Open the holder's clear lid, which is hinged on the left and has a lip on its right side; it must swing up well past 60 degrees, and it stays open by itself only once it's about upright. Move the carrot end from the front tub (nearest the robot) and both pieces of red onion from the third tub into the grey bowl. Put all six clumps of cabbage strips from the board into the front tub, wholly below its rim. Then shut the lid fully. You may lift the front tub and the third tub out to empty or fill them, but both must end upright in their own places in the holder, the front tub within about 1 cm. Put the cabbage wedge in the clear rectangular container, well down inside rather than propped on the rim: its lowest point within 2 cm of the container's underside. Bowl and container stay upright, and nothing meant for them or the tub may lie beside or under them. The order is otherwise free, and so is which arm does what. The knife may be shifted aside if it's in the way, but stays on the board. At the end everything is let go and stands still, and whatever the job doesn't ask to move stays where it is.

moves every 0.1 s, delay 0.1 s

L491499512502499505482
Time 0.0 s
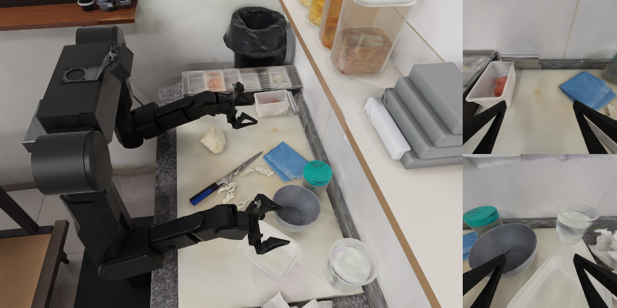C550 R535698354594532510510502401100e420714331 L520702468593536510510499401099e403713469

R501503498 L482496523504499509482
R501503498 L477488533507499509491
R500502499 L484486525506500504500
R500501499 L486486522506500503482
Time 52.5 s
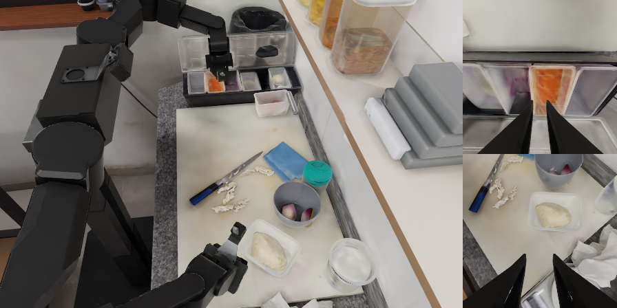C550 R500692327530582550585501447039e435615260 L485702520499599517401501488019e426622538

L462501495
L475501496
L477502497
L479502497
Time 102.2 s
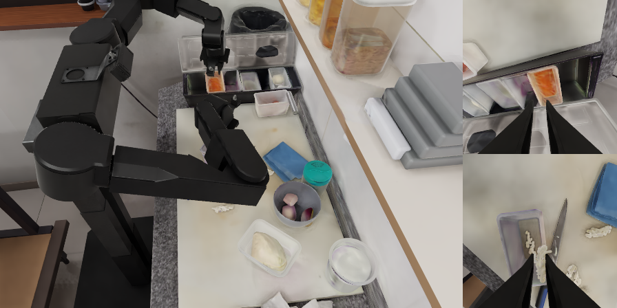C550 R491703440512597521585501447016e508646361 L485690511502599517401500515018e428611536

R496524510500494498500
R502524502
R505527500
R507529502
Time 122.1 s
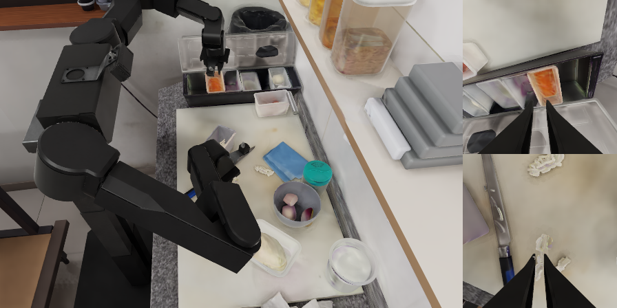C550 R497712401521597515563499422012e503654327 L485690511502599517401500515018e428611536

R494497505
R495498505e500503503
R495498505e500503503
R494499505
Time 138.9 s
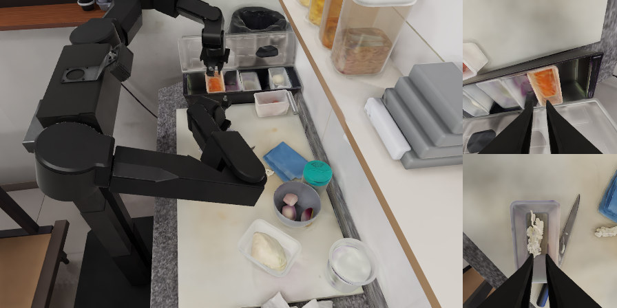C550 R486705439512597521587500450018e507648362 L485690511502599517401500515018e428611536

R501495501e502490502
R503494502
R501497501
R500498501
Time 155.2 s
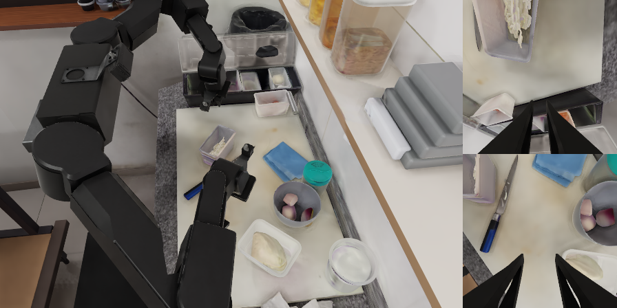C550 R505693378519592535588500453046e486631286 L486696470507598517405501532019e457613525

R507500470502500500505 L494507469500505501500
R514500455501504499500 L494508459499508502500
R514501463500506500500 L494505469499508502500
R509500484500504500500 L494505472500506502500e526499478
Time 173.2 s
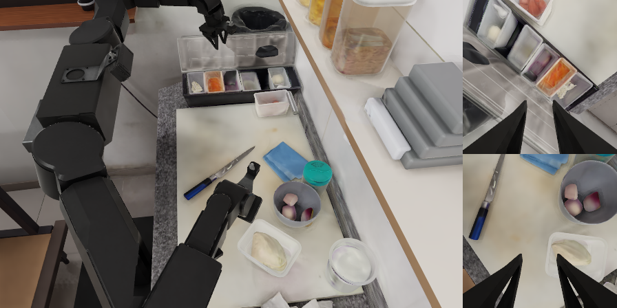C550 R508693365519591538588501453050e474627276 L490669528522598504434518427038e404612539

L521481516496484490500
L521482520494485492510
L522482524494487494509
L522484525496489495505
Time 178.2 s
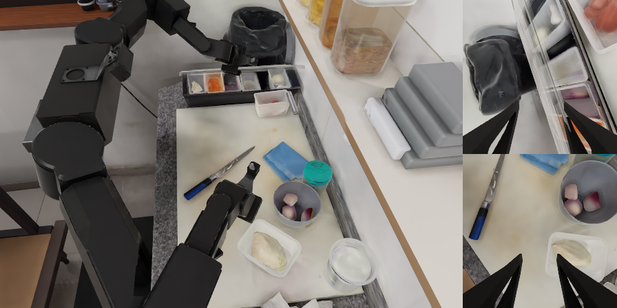C550 R508693365519591538588501453050e474627276 L509689521540569561474572436061e435622536

L488531480506503504500
L489528486501502504500
L491514480498501502500
L494504471497501502500
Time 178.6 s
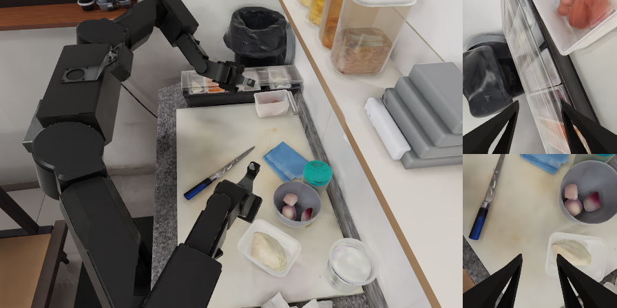C550 R508693365519591538588501453050e474627276 L507699513540565565470576442061e445629532

L498499468496502501500
L500483464489502501500e508489497
L500466463482501501500e499477502
L504466475489503496500
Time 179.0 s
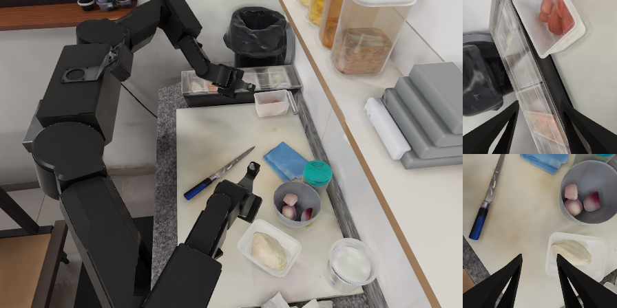C550 R508693365519591538588501453050e474627276 L506697503535574558468567433061e449629530

L499487490497502497500
L491505499
L491506500
L492505500
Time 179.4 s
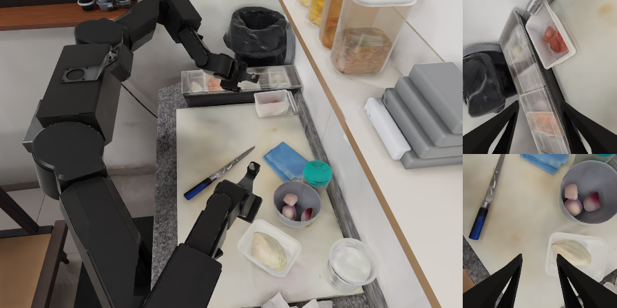C550 R508693365519591538588501453050e474627276 L509690498540575553471565429061e449625530

L492505500
L494503500
L495501501
L497500502
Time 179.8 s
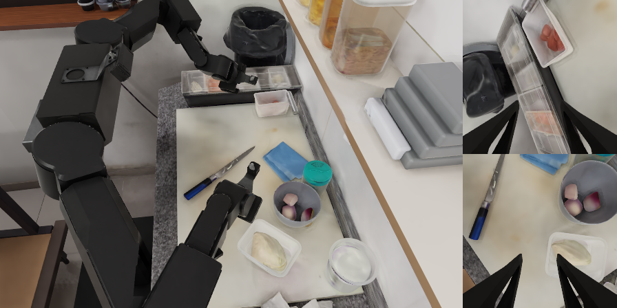C550 R508693365519591538588501453050e474627276 L508691497539576552469564430061e449625530

L498501502
hold
hold
hold
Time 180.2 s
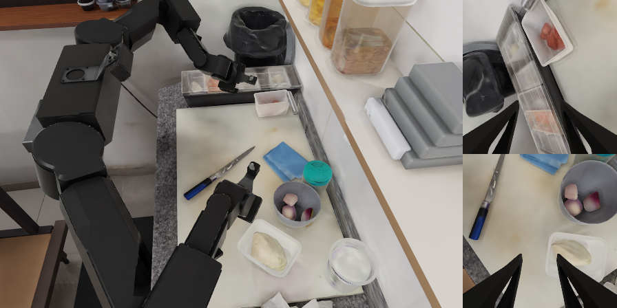C550 R508693365519591538588501453050e474627276 L507691498539576552469564430061e449625530

hold
hold
hold
hold
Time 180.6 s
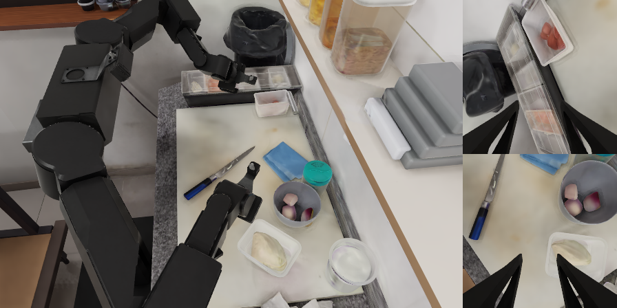C550 R508693365519591538588501453050e474627276 L507691498539576552469564430061e449625530

hold
hold
hold
hold
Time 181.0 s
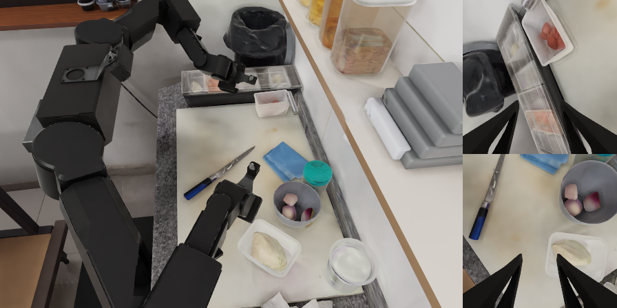C550 R508693365519591538588501453050e474627276 L507691498539576552469564430061e449625530

hold
hold
hold
hold
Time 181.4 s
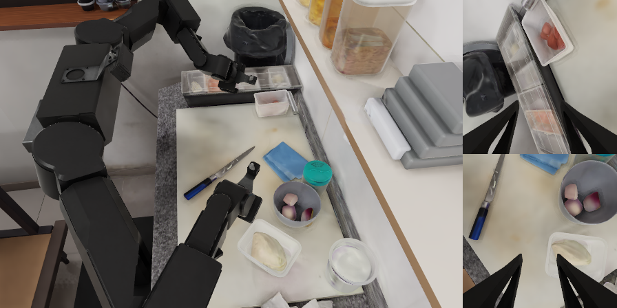C550 R508693365519591538588501453050e474627276 L507691498539576552469564430061e449625530

done
